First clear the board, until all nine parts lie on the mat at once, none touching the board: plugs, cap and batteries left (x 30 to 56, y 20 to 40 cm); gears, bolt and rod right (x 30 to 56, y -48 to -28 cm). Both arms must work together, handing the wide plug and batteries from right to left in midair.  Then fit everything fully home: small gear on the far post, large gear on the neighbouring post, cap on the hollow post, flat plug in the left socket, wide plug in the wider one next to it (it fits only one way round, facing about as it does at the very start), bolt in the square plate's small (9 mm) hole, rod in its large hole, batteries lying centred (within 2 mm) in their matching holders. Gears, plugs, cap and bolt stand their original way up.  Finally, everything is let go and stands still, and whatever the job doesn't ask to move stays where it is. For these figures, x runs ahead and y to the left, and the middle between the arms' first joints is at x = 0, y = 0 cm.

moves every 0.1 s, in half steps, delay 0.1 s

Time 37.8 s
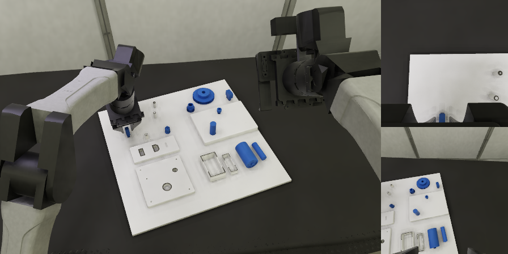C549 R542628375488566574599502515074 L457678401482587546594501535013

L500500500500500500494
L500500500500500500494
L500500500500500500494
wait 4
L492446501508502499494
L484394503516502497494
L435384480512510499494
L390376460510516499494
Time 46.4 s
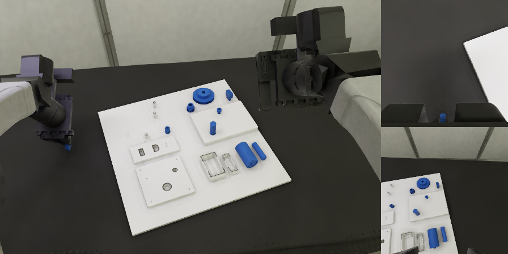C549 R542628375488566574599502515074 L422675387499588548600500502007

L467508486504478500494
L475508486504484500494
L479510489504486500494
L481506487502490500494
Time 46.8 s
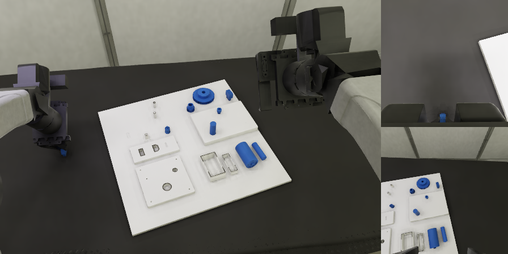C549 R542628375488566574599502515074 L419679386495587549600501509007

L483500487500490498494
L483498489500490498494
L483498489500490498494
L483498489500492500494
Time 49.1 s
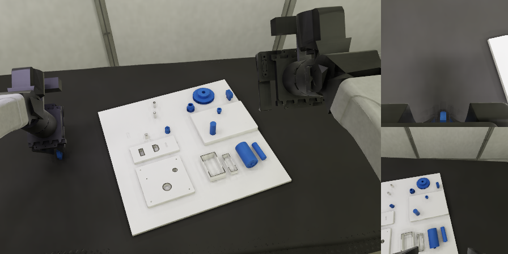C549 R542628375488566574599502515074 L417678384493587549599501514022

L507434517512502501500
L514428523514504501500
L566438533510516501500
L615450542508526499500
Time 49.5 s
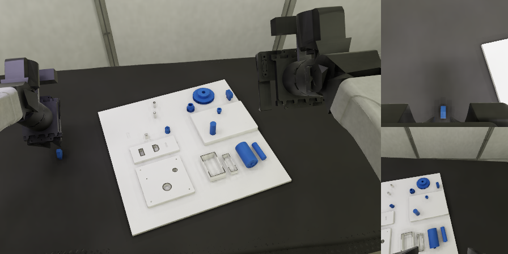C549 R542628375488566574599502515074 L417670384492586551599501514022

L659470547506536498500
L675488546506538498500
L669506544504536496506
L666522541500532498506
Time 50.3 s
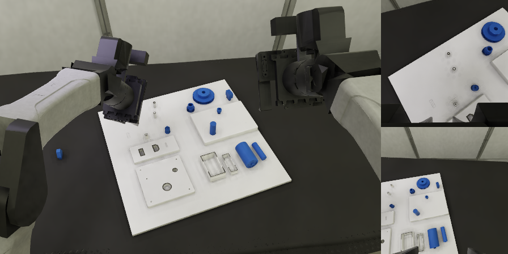C549 R542628375488566574599502515074 L466665395513581557597501476030

L593542516496520500500
L571538513496516500500
L545530509496510500500
L532524506496508500500
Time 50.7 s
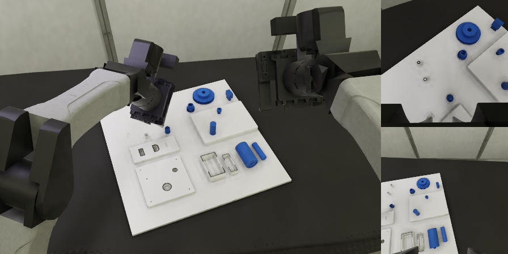C549 R542628375488566574599502515074 L478668398518581555595501468030

L524522502496506500500
L522524501496506500500
L522526499496506500500
L522526499496506500500
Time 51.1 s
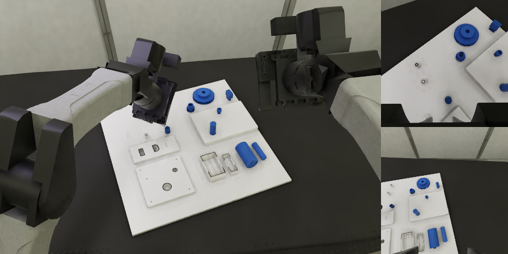C549 R542628375488566574599502515074 L479668398518581555595501467030

L520522499496506500500
L514514499
L508502503
L502496502
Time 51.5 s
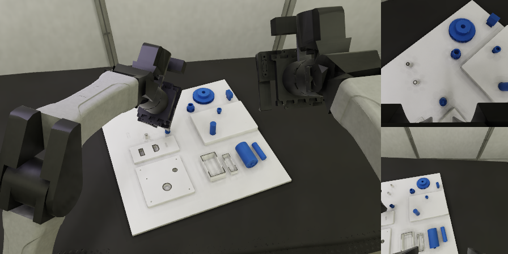C549 R542628375488566574599502515074 L481672398519583553594500465030

L500496502
hold
hold
L501512508
L505522514
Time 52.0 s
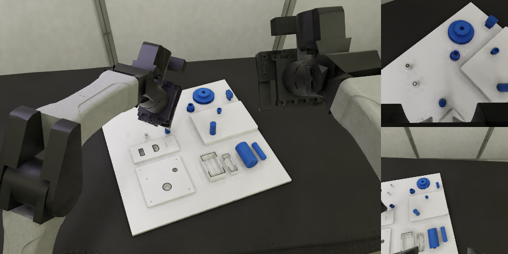C549 R542628375488566574599502515074 L482671398520582553594500465030

L503522512
L503526514
L505520518
L507516520
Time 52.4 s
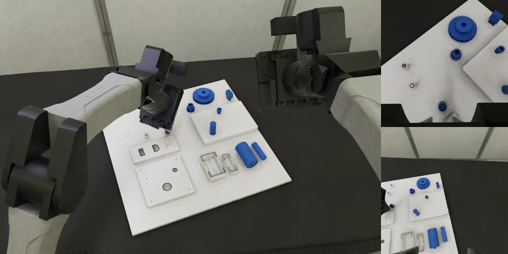C549 R542628375488566574599502515074 L482675399519583552594500465030

L507516517
L505510514
L505510514
L505510514
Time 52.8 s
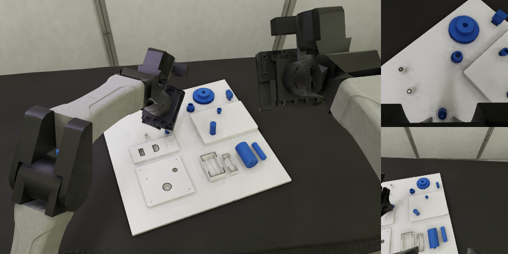C549 R542628375488566574599502515074 L483678401520583552594500465030

L505512514
L503512514
L503508510
L501504508
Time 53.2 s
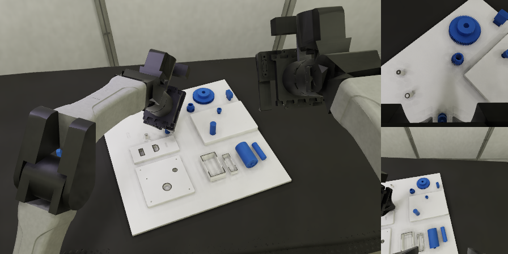C549 R542628375488566574599502515074 L484679402520583552594500465030

L501500508
L501498508
L502500506
L502500506
L500502504
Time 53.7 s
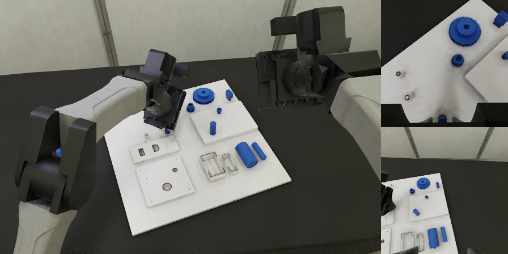C549 R542628375488566574599502515074 L484679403520583553594500465030

hold
hold
hold
hold
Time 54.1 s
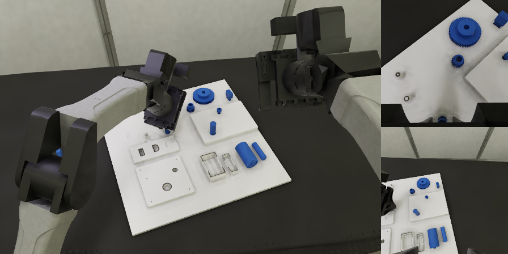C549 R542628375488566574599502515074 L484680403520583553594500465030

L500500500500500500470
L500500500500500500470
L500498500500500500484
L500500500500500500490
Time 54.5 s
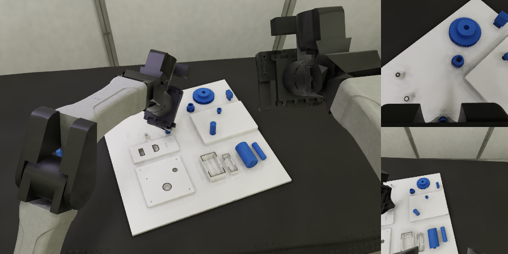C549 R542628375488566574599502515074 L484680403520582553594500465011

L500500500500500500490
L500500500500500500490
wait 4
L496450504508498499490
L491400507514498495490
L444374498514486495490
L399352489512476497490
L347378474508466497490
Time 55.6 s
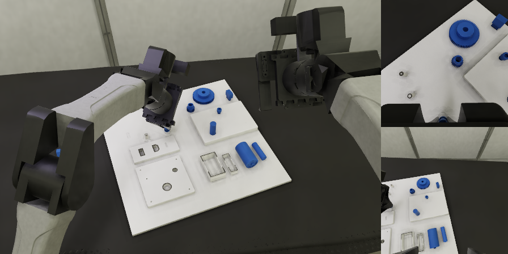C549 R542628375488566574599502515074 L484677403520583553594500465011

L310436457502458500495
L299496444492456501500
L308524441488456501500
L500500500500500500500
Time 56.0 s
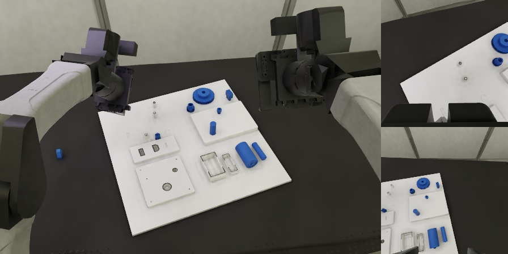C549 R542628375488566574599502515074 L454663400509581559599500485000

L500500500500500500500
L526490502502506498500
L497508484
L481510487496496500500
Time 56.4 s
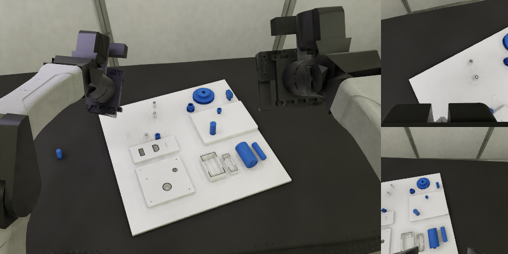C549 R542628375488566574599502515074 L452664400509580559599500486000

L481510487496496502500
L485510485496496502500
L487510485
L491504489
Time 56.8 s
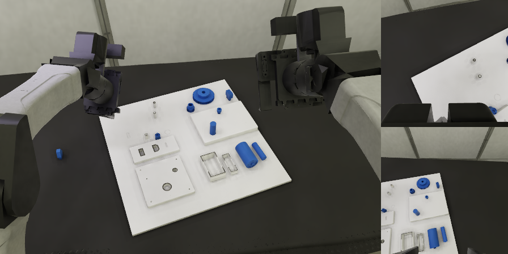C549 R542628375488566574599502515074 L451665400508581558599500487000

L494494496
L498488498
L500488498
L500488500
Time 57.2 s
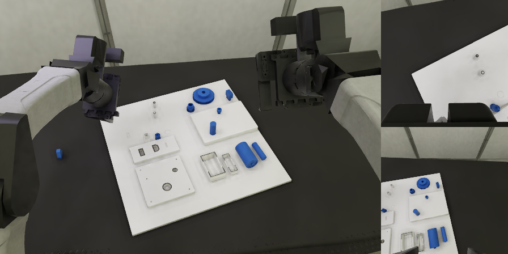C549 R542628375488566574599502515074 L450667399507582557599500487000

L500486500
L500488500
L500492500
hold
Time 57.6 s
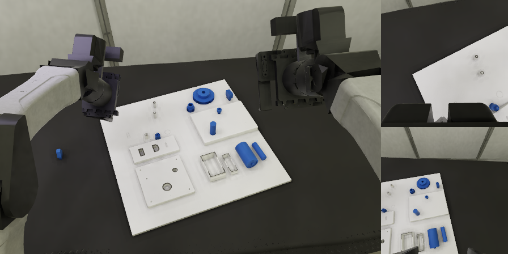C549 R542628375488566574599502515074 L450665399507581558599500488000

hold
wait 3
L524504498500490500514
L547506493500478498507
L585518482498458496512
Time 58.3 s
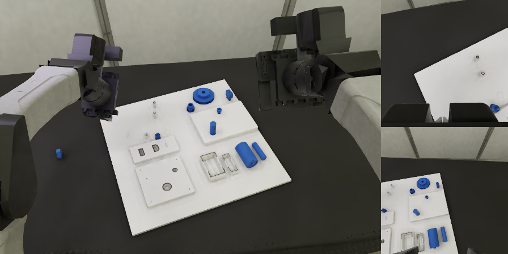C549 R542628375488566574599502515074 L450665398505581558600501490006

L624528472496444494500
L627540463494438496514
L609550463490436497505
L573544487496442498507
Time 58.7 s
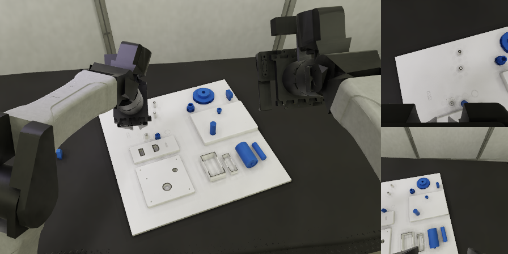C549 R542628375488566574599502515074 L466666393495582557600500508016

L552534502500452498500
L527520512504466498500
L517512517504480498500
L513512513502488500500
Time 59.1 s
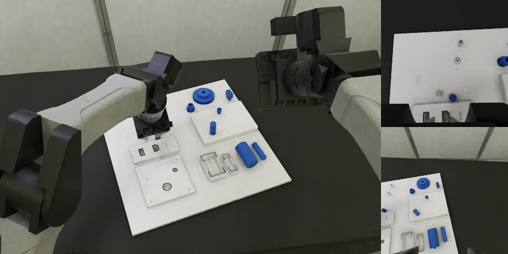C549 R542628375488566574599502515074 L474670389482584552595501532023

L515518509
L516520507
L516522505
L514518503
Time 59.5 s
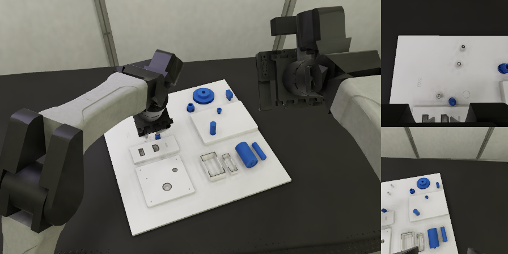C549 R542628375488566574599502515074 L475670390479583552593501536023

L510510501
L506500502
L502496502
hold
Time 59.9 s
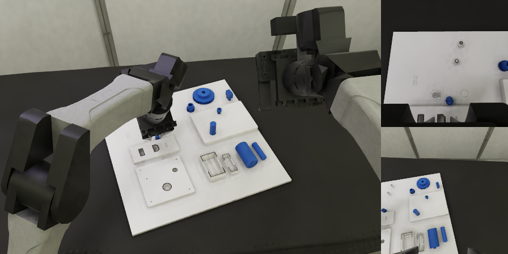C549 R542628375488566574599502515074 L476672390479583551593501536023

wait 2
L498508506
L497514512
L497520516500502500500
L495522520
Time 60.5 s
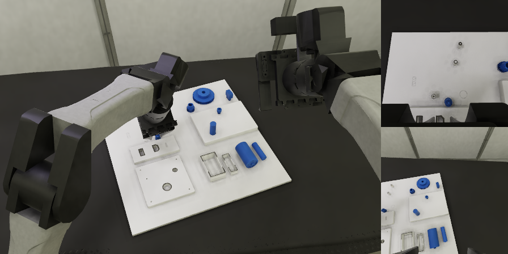C549 R542628375488566574599502515074 L477673391479584551593502536023

L496520524
L498518526
L497510520
L493510520
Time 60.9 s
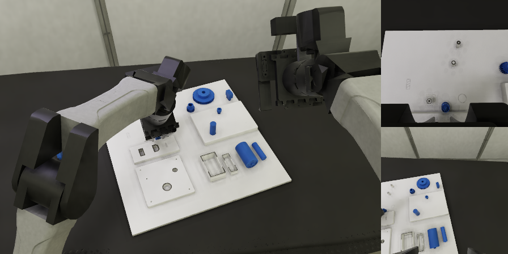C549 R542628375488566574599502515074 L477677393479584551594502535023

L491510521
L490512523504502498500
L489514521
L487516519
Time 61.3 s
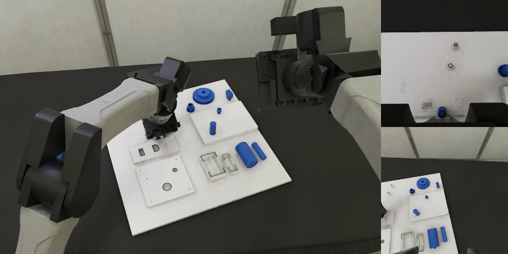C549 R542628375488566574599502515074 L478678395480583552594501535023

L485518517
L487514515
L485512511
L487506509
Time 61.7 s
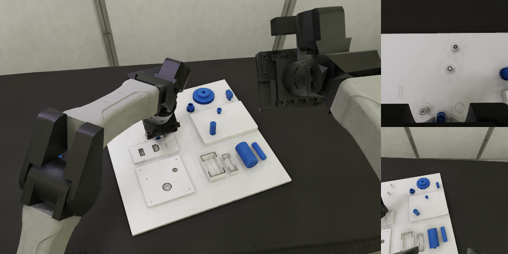C549 R542628375488566574599502515074 L478680396480583552594501535023

L489504509
L489504509
L489504509
L491502507
L496500504
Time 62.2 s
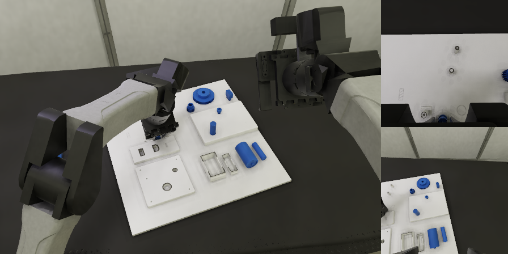C549 R542628375488566574599502515074 L477680397480583552594501535023

hold
hold
hold
L502500500500502500477
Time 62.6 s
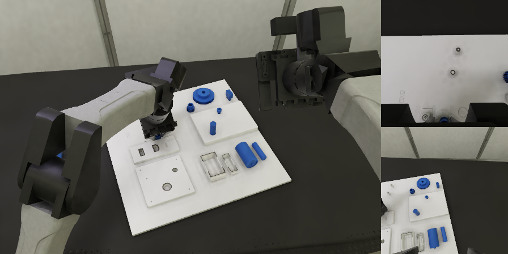C549 R542628375488566574599502515074 L476680397480583552594501534023

L500500500500502500477
L500500500500500500489
L500500498500500500490
L500500498500500500490
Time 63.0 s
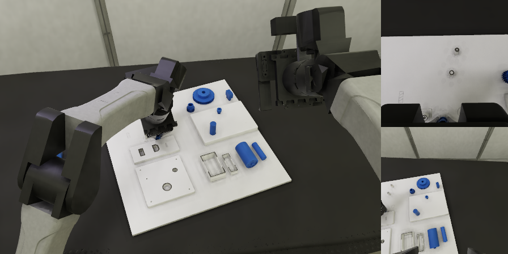C549 R542628375488566574599502515074 L476680398481583553594500534011

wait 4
L500460502506500496490
L502420504514500495490
L480380505517500493490
L458340503517500493490
L399368487508502499490
L351414480504504502490
L320468466496506506490
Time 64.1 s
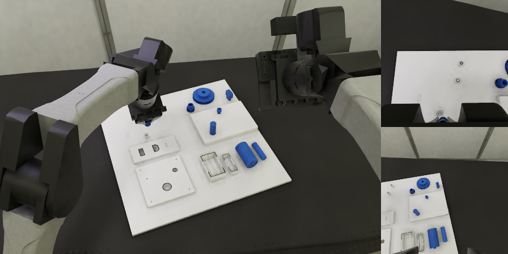C549 R542628375488566574599502515074 L468665398483581556594497534011

L315510455489510507490
L327524452488514505490
L337518451490516503490
L343504455496518502490
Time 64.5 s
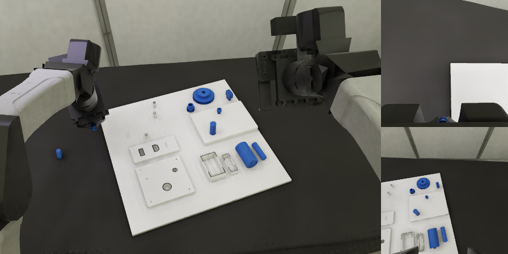C549 R542628375488566574599502515074 L435667393479583552593501536011

L344496459500518502490
L368514465500518500490
L392534469500518500490
L436544474498518500490
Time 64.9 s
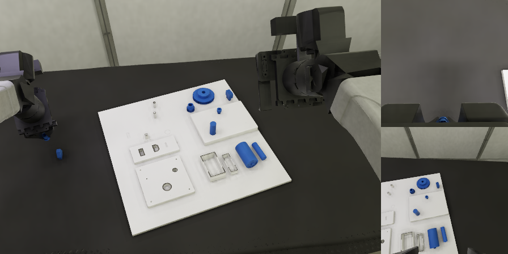C549 R542628375488566574599502515074 L407671389480583553594501534011

L466552476496516500490
L487550481494512500490
L497552480492508497490
L499552478492506497490
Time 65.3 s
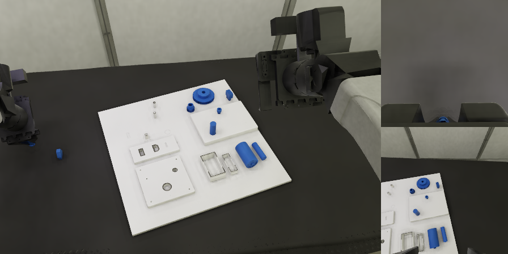C549 R542628375488566574599502515074 L400675389483581556596501529011

L499548480492502497490
L501538480492502497490
L501530480492500497490
L501524482492500497490
